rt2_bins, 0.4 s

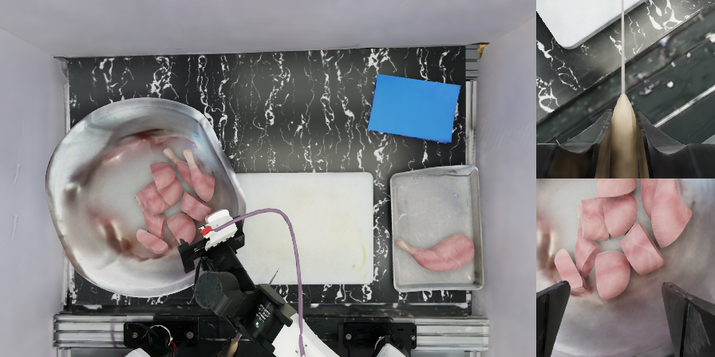R 318 155 160, 64 56 -53, 38 -83 -41, 87. L 27 91 105, 65 -41 -64, -54 -84 -1, 20. Camera 455 0 852, -2 1 -100, 0 -100 -1

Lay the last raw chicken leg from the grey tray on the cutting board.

0 122 90 128 123 134 104 1 128 128 128 128 128 128 255
